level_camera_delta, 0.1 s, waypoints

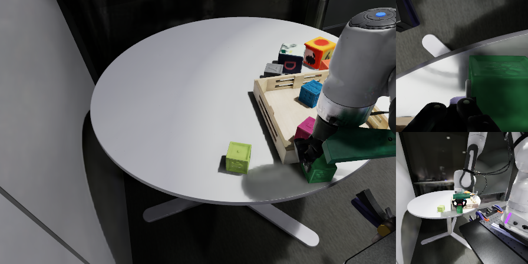R 239 517 368, 0 100 0, -100 0 -5, 49. Camera 547, -6 72 69, 100 8 0

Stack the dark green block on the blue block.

R500490500500501500459
